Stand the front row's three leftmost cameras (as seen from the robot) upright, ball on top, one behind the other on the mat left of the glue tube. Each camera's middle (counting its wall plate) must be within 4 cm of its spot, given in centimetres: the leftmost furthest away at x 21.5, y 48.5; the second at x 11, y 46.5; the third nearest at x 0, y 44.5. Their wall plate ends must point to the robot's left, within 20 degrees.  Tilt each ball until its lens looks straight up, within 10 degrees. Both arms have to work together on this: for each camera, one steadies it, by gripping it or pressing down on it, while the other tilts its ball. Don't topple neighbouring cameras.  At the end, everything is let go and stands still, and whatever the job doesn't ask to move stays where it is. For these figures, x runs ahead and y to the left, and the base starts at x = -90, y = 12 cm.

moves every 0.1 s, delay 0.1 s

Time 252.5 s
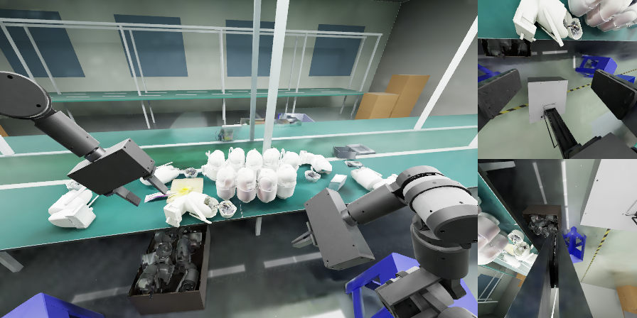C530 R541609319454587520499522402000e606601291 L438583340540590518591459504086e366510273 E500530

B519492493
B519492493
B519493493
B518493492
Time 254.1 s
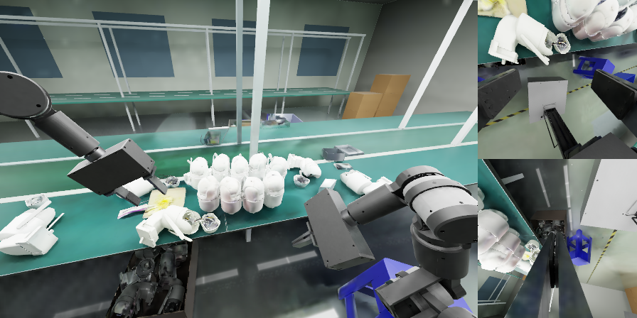C530 R539609317454587519501522402000e604601290 L435582336540590519591459505086e364509269 E500530

B519493493
B518493493
B518493493
B518492492
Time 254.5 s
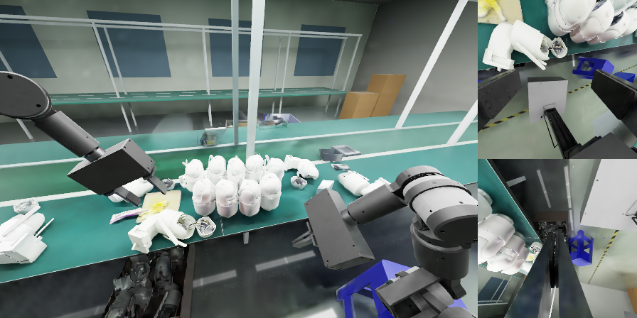C530 R547609323454587519501522402000e612601297 L443583342540590519591459506086e372509274 E500530

B518492492
B519492492
B519492492
B519492493
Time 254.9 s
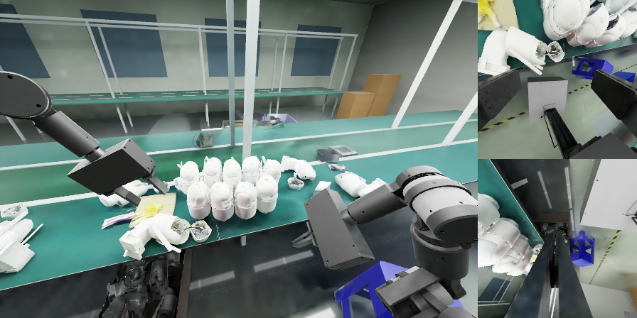C529 R543610320454587519501522402000e608602293 L440584338540590519591459506086e368511271 E500530

B519493493
B518493493
B518493492
B518492492
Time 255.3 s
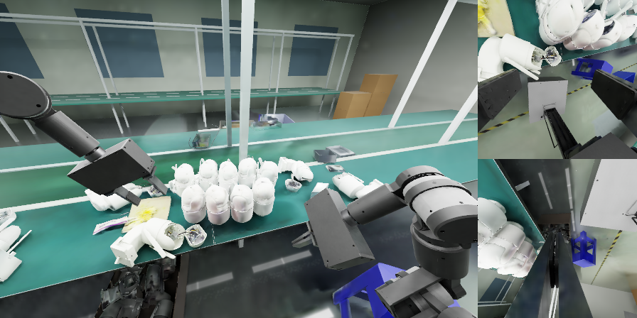C530 R537609318454587519501522402000e603600291 L434582336540590519591459506086e363509269 E500530

B518492492
B519492492
B519492493
B519493493
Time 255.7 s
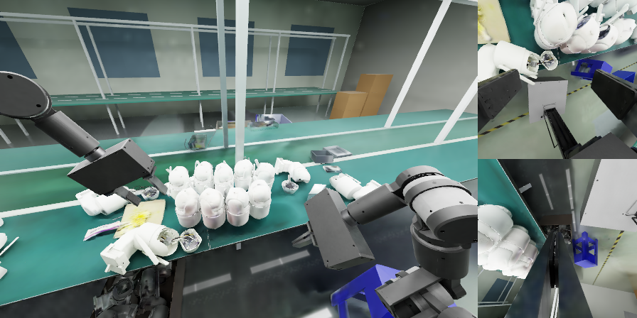C530 R544612319454587519502522402000e609604292 L440586337540590519591459506086e369513269 E500530

B519493492
B518493492
B518493492
B518492493
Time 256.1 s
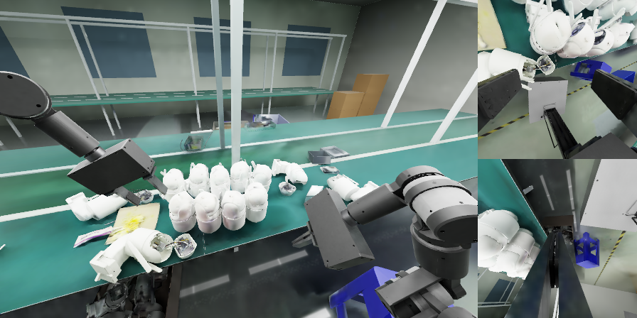C530 R543610320454587519500522402000e608602292 L440583340540590518591459505086e368510273 E500530

B519492493
B519492493
B519492492
B519493492
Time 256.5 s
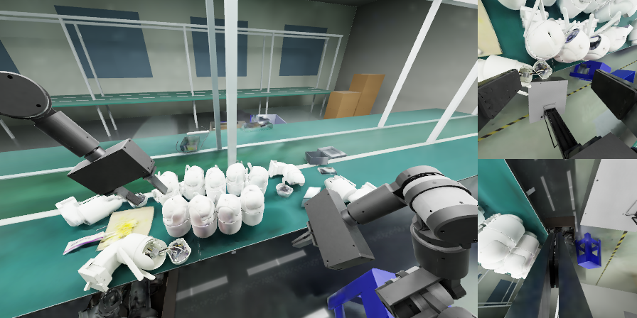C530 R543612322454587519501522402000e609603295 L440585340540590519591459506086e369512272 E500530

B518493492
B518493492
B518493493
B514494495
